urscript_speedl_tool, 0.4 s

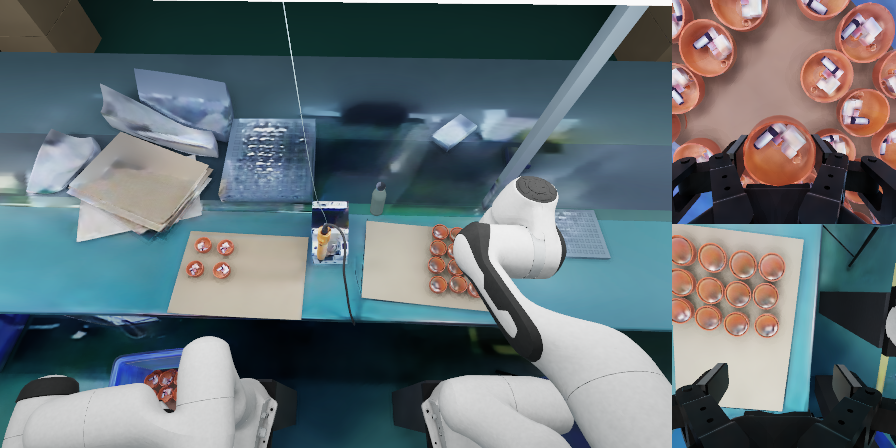R 342 837 335, -2 100 -2, -1 -2 -100, 85. L -614 1443 -54, -2 100 0, 74 1 -68, 51. Camera 1141, 0 88 47, 100 0 0

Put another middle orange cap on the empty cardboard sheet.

speedl(in_tool([0.000, 0.000, 0.000, 0.00, 0.00, 0.00]), a=5) # right
rq_move(0) # right
speedl(in_tool([0.041, -0.062, -0.165, 0.00, 0.00, 0.00]), a=5) # left
rq_move(222) # left
